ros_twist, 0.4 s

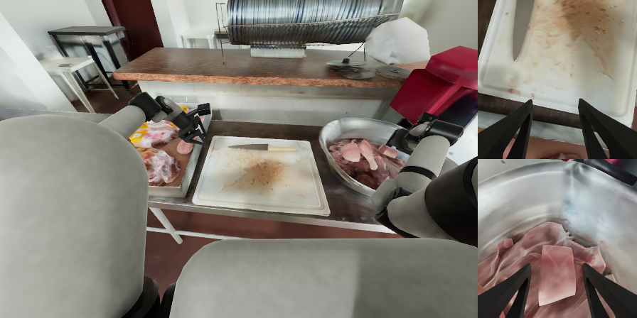R 570 -576 126, 65 -35 -68, -57 -81 -13, 57. L 572 198 161, 7 -57 -82, -99 -13 1, 50. Base. Camera 64 61 575, 69 0 -72, 0 -100 -1

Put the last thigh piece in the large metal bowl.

right_twist: {linear: {x: -0.048, y: 0.008, z: 0.097}, angular: {x: -0.13, y: -0.12, z: 0.00}}
right_gripper: {position: 0.058}
left_twist: {linear: {x: 0.000, y: 0.000, z: 0.000}, angular: {x: 0.00, y: 0.00, z: 0.00}}
left_gripper: {position: 0.050}
cmd_vel: {linear: {x: 0.000, y: 0.000}, angular: {z: 0.000}}
